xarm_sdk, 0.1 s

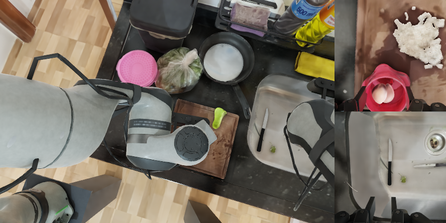R 448 -394 132, 0 0 -100, -1 -100 0, 26. L 286 -70 46, 0 1 -100, 9 -100 -1, 59. Camera 251 -38 867, 18 5 -98, 27 -96 0
right.set_servo_cartesian([447.9, -393.9, 132.3, -179.9, 0.1, -0.4])
right.set_gripper_position(253)
left.set_servo_cartesian([285.5, -69.6, 46.1, -179.5, 0.2, 4.9])
left.set_gripper_position(564)

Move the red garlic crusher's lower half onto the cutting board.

right.set_servo_cartesian([448.2, -354.3, 135.1, -179.8, 0.1, -0.4])
left.set_servo_cartesian([287.1, -70.2, 46.0, -179.7, 0.3, 4.9])
left.set_gripper_position(710)
